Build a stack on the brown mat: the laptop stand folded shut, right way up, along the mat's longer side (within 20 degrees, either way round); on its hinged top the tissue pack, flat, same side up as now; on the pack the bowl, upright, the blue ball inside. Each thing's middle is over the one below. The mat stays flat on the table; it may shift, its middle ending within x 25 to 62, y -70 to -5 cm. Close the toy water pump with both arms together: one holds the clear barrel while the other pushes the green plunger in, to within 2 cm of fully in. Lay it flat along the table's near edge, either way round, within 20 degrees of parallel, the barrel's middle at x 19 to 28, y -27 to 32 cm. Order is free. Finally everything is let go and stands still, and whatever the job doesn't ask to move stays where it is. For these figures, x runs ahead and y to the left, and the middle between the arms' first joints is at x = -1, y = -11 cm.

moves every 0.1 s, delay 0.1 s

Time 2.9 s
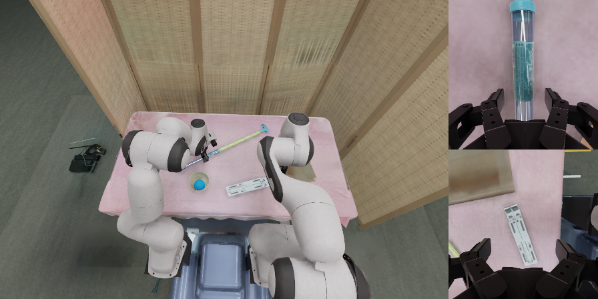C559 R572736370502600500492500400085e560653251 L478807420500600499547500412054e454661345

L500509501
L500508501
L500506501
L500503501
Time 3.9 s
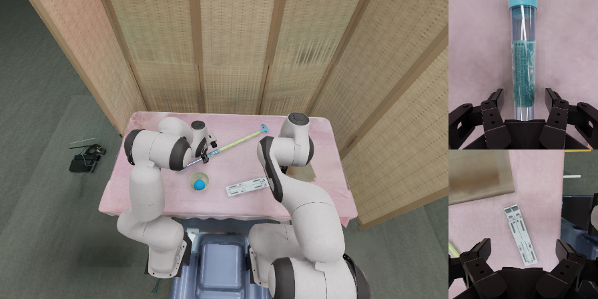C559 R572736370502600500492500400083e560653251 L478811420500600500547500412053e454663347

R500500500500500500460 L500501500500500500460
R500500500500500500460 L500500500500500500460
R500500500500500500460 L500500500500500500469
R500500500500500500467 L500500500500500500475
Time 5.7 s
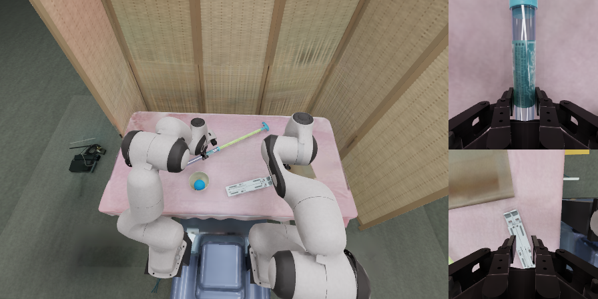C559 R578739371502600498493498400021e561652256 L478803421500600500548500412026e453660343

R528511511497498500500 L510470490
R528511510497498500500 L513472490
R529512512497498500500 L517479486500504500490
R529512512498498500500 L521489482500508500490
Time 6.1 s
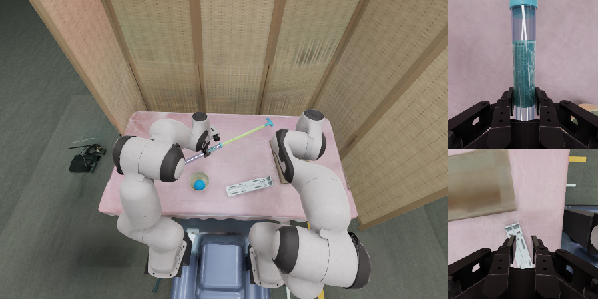C559 R590744375501600493496493400021e563648267 L482791417500600500547500412026e451654333

R528510511498499500500 L524495480500508500490
R529511511497499500500 L525495482500507500490
R528511511497498500500 L524496482500507500490
R528511512497498500500 L526499480500507500490
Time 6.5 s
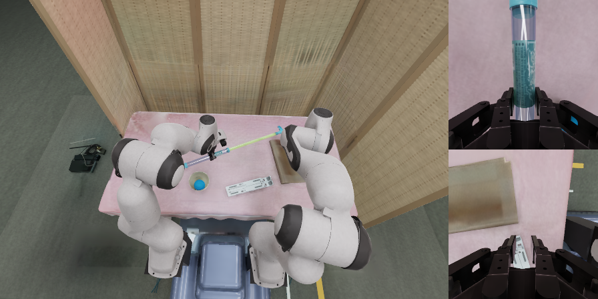C559 R602749379501599490498490401021e565646278 L492789409500600499536499407026e452652328

R529511511497498500500 L527499479501507500490
R529511511497498500500 L526498480501507500490
R529512511497498500500 L526499480500506500490
R529512511497498500500 L526499481500506500490
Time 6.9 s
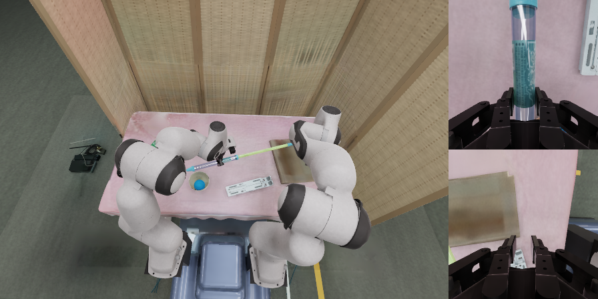C559 R614754383501599485500485401021e569645290 L504789400500600500526500403026e454651325

R529511512 L526499481500507500490
R529511511498499500500 L526499481500507500490
R529512510497498500500 L526498480501506500490
R528512512497498500500 L526498480501506501490
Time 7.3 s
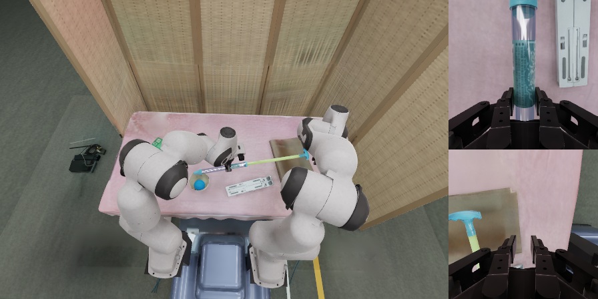C559 R625758386502598482502482402021e572646300 L514789393500600499517499401026e457651324

R527511512497499500500 L526499481500507501490
R529511511497499501500 L514499490500504500490
R530511511497498501500 L503499500
R528511511497498500500 L497500503
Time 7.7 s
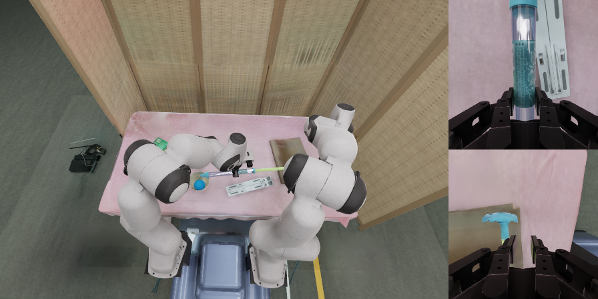C559 R638764390502597477505477403021e577651314 L523788385500600500509500400026e459651322

R526513511496498500500
R526515511495498501500
R526515511495498501500
R520522509497499500500
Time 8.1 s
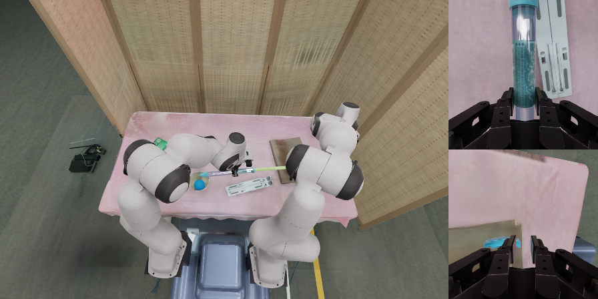C559 R650770394503596472508472404021e582657325 L523788386500600500509500400026e459651322

R512525508
R510526506
R508515504
R501511502
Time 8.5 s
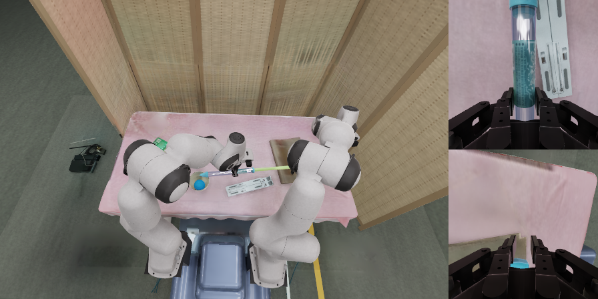C559 R655780396503595470508469405021e585663333 L523788386500600500509500400026e459651322

R495512502
R496516501
R499514501
R499509501
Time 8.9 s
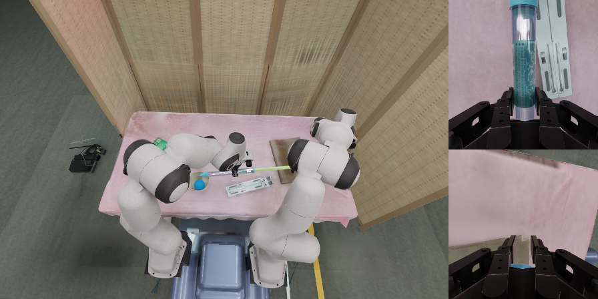C559 R654785396503595470508470405021e586664335 L523788386500600500509500400026e459651322

R498507501
R498508501
R498509501
R499508501
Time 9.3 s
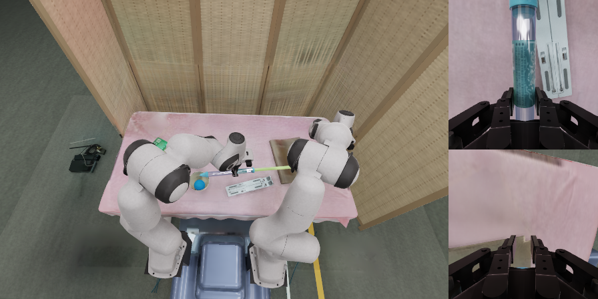C559 R654788397503595470508470405021e587665336 L523788386500600500509500400026e459651322

R499506501
R500503501
hold
hold
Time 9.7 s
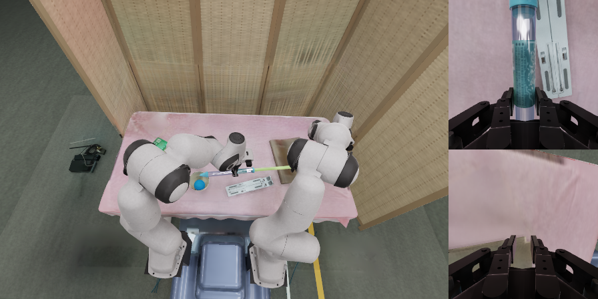C559 R653789397503595470508470405021e586665336 L523788386500600500509500400026e459651322

hold
R486501494 L506500496
R473501487 L512500491
R467500484 L516500489
R470498484 L516500490
R471499483 L515501492
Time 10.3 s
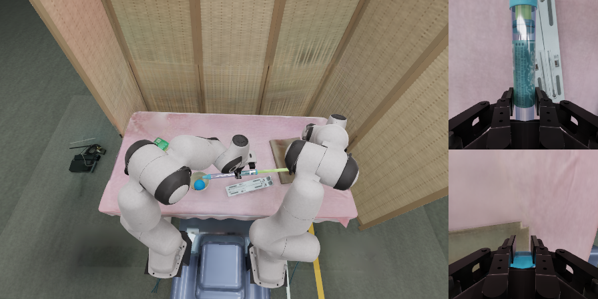C559 R643790392503595470508470405021e583661332 L527788382500600500509500400026e460651322

R470500484 L516501491
R469499484 L516501491
R469499484 L516501491
R470499484 L515501491
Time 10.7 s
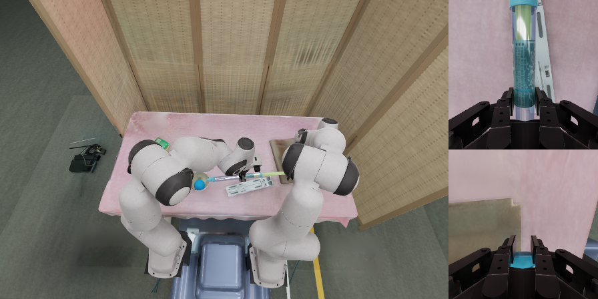C559 R631790386503595470508470405021e579656326 L533788378500600500509500400026e461652322

R469499484 L516501491
R469499484 L516501491
R470500484 L516501491
R470500484 L515502491
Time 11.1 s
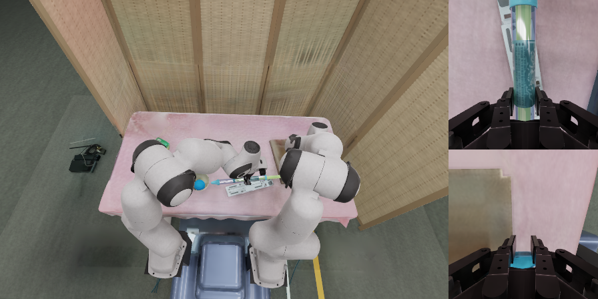C559 R618790380503595470508470405021e575652318 L539788373501600500509500400026e463652321

R470500483 L515502491
R470499484 L516501492
R480499489 L511501495
R490499494 L506501498
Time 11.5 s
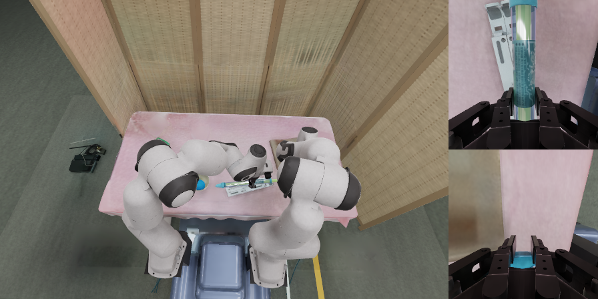C559 R606790374503595470508470405021e572649312 L545788369501600500509500400026e465653322

R496500497 L503501500
R496500497 L503501500
R511497503 L503501500
R526494508 L502501500
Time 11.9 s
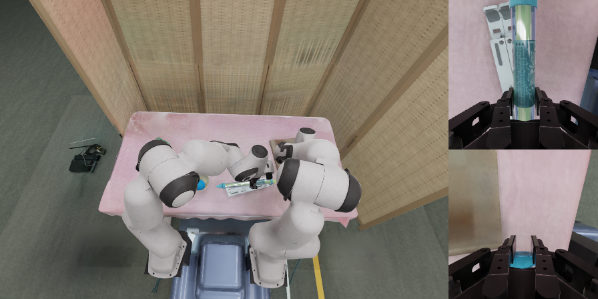C559 R604790374503595470508470405021e572649311 L546788369500600500509500400026e466653322

R532493510
R525490514 L500508493
R518485519 L500515486
R517484520 L501516483
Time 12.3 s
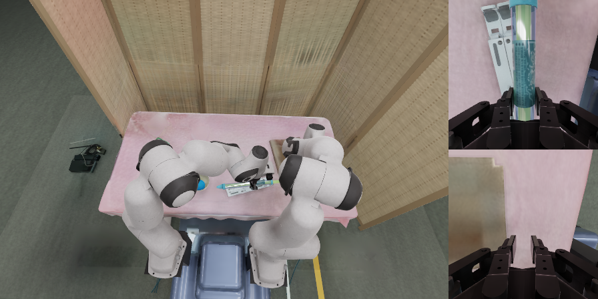C559 R615786378503596471508471405021e573650313 L546790367500600500509500400026e467654322

R511492509 L501517483
R502500501 L500518481
R498502498 L499522477
L500520479
